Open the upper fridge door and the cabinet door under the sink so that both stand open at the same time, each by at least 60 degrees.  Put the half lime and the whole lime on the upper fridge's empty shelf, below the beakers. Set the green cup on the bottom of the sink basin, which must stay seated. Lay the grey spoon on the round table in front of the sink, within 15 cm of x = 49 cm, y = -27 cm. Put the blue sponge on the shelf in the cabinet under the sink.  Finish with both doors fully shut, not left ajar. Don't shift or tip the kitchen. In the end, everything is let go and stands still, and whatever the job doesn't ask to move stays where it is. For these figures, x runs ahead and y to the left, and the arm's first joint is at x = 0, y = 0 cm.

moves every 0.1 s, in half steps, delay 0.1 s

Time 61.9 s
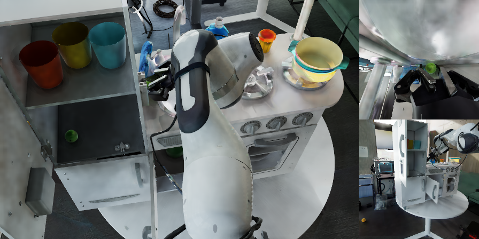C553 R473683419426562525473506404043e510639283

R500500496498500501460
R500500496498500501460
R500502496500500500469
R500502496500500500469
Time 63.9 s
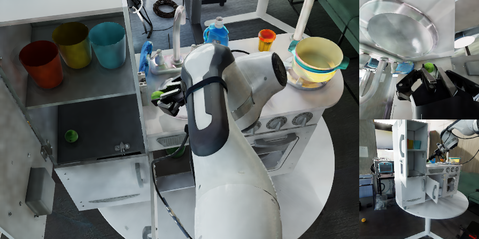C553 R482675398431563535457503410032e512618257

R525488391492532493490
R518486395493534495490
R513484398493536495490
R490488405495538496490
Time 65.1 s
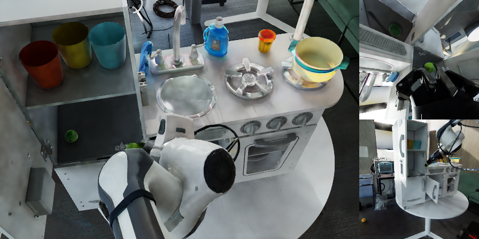C553 R465683366452568555426501433032e512608221

R423506542505522509490
R425512559505520509490
R426516572505520509490
R428516589505518509490
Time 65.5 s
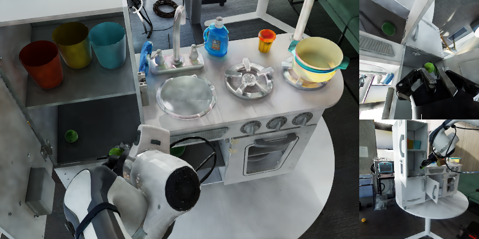C553 R455688366455567559421502438032e509609226

R427514601505514509490
R427514608506512511490
R430514613507512510490
R430516613509510509490
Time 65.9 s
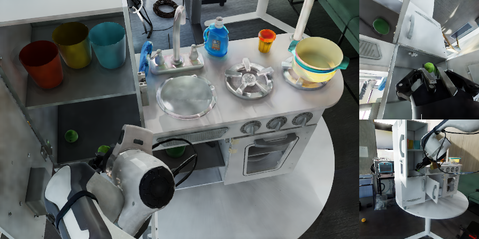C553 R446694374457566561419500442032e504611236

R433516612508510507490
R445506596508508507490
R455504588508508507490
R462502580508508507490
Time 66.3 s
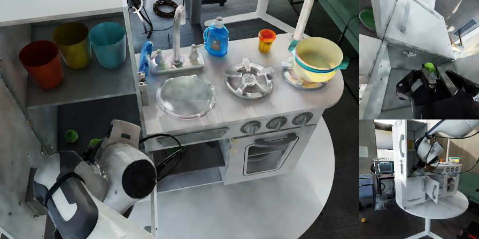C553 R439700382457565563418500443032e499614247

R466500575508506507490
R470498571507506505490
R476494565506506506490
R483492561506506506490
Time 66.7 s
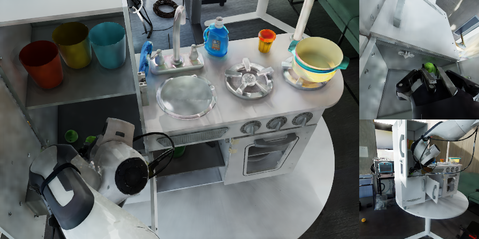C553 R436703387457564564417500444032e497617252

R486492558506506506490
R488492557507506505490
R488492554507504505490
R488494554506504506490
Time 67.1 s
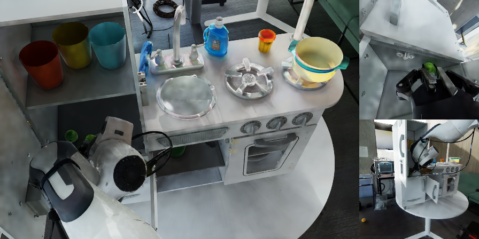C553 R435705389457564564417501444032e496619255

R489494551505504504490
R492494548505506504490
R493494542505504504490
R494494540505504504490
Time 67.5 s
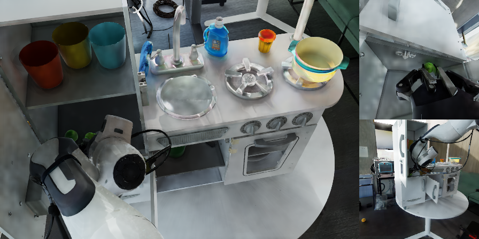C553 R435705390457563565417501444032e495620257

R493494538503504505490
R493494538503506505490
R494494535502504504490
R496494527
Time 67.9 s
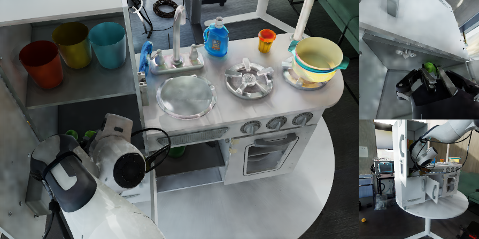C553 R434705393457562565417500445032e495621259

R498494517
R499494510
R500494504
R501494502
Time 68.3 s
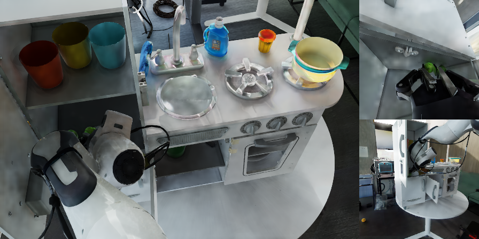C553 R434705395457562566416500446032e495622260

R500494500
R500494500
R502494499
R502494499
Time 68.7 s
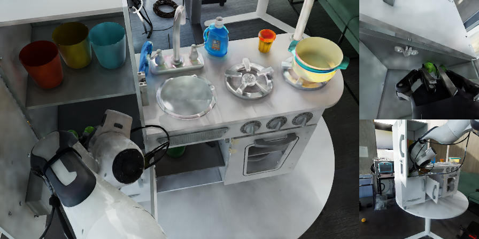C553 R434705395457562566416500446032e495622260

R501494497
R501494497
R498494496
R498496496
R498496496500500500514
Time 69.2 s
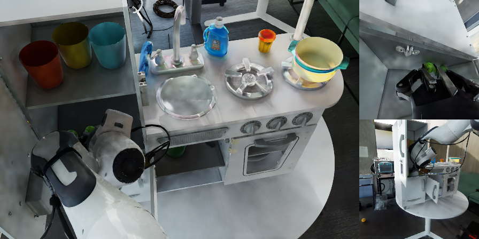C553 R434704396457562566416500446032e495622260

R498496496500500500513
R498496496500500500513
R500496496500500500506
R501498497
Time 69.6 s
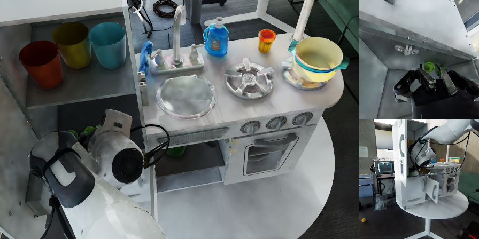C553 R434704396457562566416500446045e494622260

hold
R503502496
R503502496
R501502497
R501502497
R501502497
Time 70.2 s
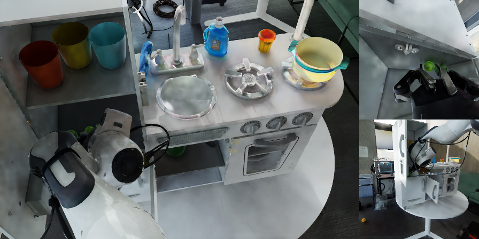C553 R434704396457562566416500446045e495621260

R511480483
R519456469
R532438451
R542430434
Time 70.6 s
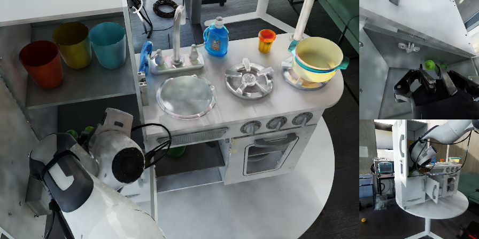C553 R436700394459562567415501447045e496619256

R550438420496494500500
R555448413493492499500
R542468431493492499500
R544472430493492499500
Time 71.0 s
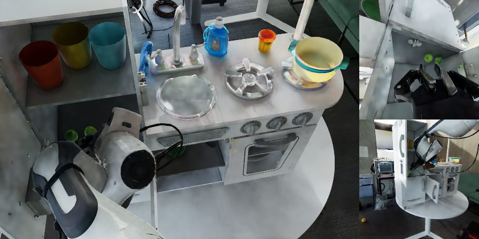C553 R443690385458562566416501446045e501614245

R546472429493492499500
R537480446495494498500
R546476446495492498500
R554474444496492500500
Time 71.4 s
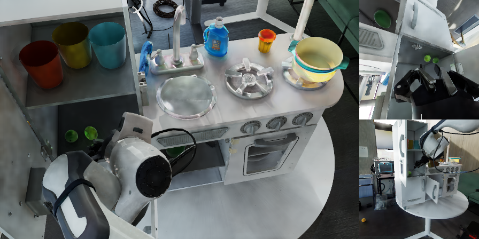C553 R450687378458564565417501445045e505610235

R569476447496490500500
R581478449497488499500
R589484458502484499505
R591490466504484500505
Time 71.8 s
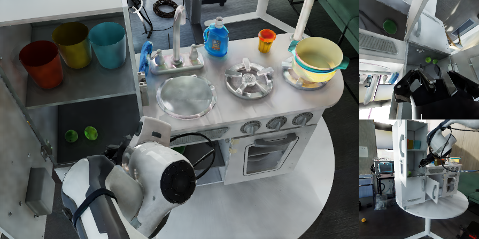C553 R461685371456565562418499443045e509609227

R589498479505484502507
R585502488506482503500
R582504496506482503505
R582504503509482504500
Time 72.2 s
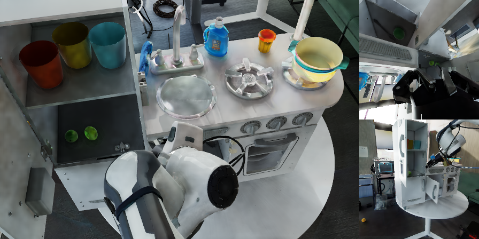C553 R478687368452565559422499438054e514608222

R581502506509484504505
R580502509510484506500
R580504509512484505505
R580506513512484505500
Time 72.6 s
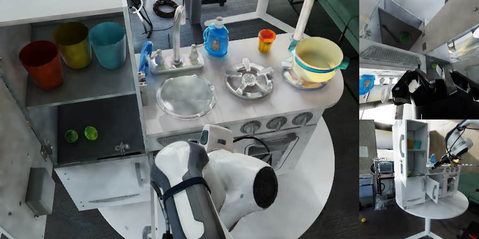C553 R490689368448563557425498434058e516608222

R577518520512488505507
R573530526512490505505
R559548534511496503510
R551562539513498502506
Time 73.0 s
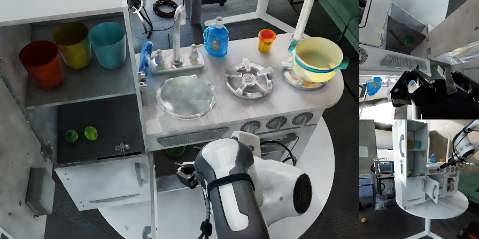C553 R503695367444560557427497432067e517609225

R537572543512502500510
R530578547512504500505
R522580554512506500509
R519574560512508500500
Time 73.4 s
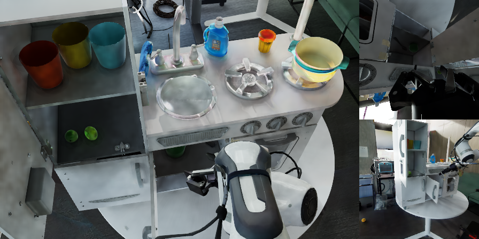C553 R507707369445558560425497434078e517610233

R517552557512506500500
R513540561512508498500
R512528564512508498500
R509524563512506498500
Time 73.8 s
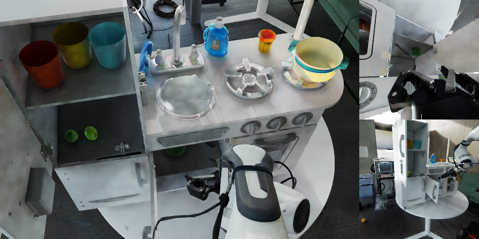C553 R508717373447556563422496438082e515612241

R507522560512506498500
R505518554511504496500
R501514552510504497505
R500510550510504497505
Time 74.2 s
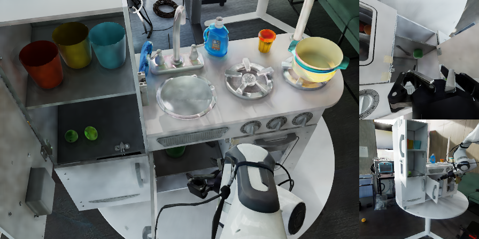C553 R509720375448556565420496440082e515613245

R500508550510504497500
R501510547511504496500
R501512547511504494500
R501508543509502495500
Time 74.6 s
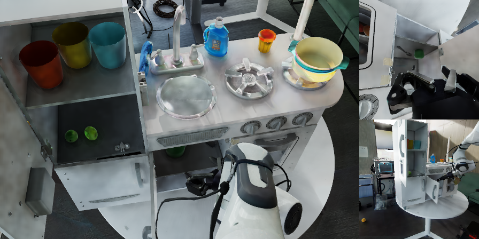C553 R508722377449554567419496441087e514614248

R501504540509502495500
R502498538509502495500
R504496537509502495500
R503496535509500495500
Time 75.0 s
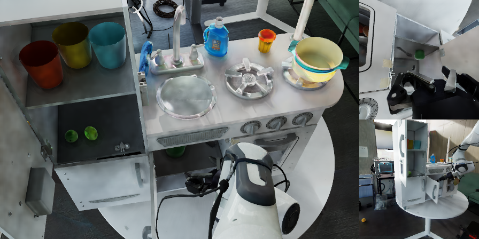C553 R508723378449554567419496442087e514614250

R503496535509500495500
R505498529506500494500
R504502520504500495500
R506504511
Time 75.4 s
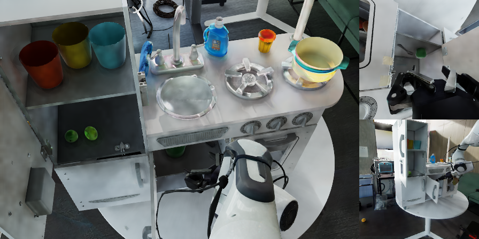C553 R508722382450553568419499441087e513615251

R504502503
hold
R501496497
R500496496
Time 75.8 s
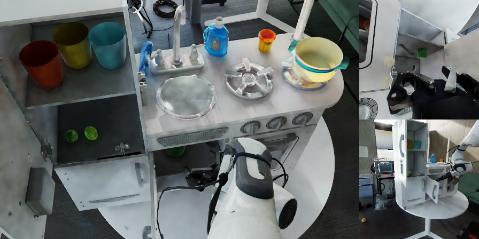C553 R509723383450553569419500441087e513616253

R498496496
R498496496
R498496496
R498496496
R500496496
R500496496
R491510512505504504500
R480526527508506507500
R468546545512506509500
R464566559514506508500
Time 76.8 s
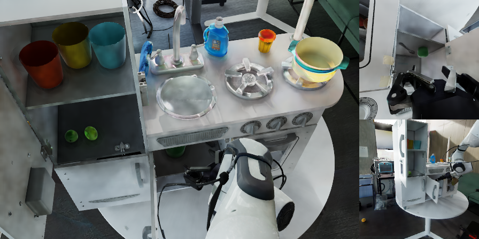C553 R507723385452549572417500444087e513617255

R460576572516506509500
R460578581517506511500
R461574587517504511500
R465568585516504509500
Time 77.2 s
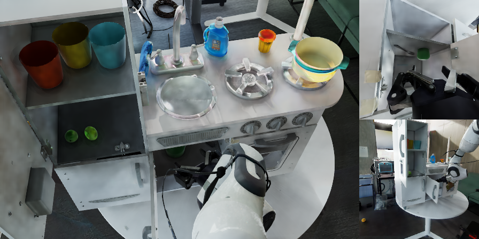C553 R500733393453541578414499448087e511622264

R476550570512502505500
R480538563508500502500
R480528559505498502500
R483516548505498502500
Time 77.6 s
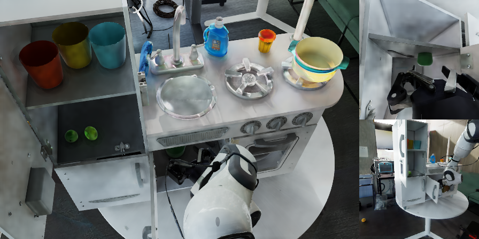C553 R496739401453538580414499450087e509628272

R484518545
R484522541
R484524538e474534532
R488524532e474530528
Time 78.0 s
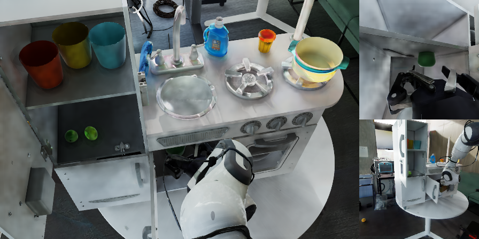C553 R494739405453536580414500449087e508631275

R488522527
R488520527
R490518528
R493518529
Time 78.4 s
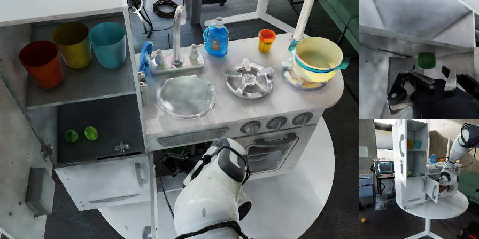C553 R492741408453536580414501449087e506633277

R495520528
R496520523
R498518517
R499516514
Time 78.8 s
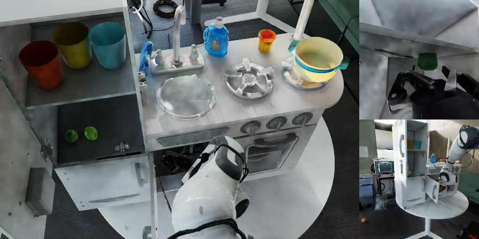C553 R491742410452536580414501449087e506634279

R500514512
R500512512
R501512511
R499512510
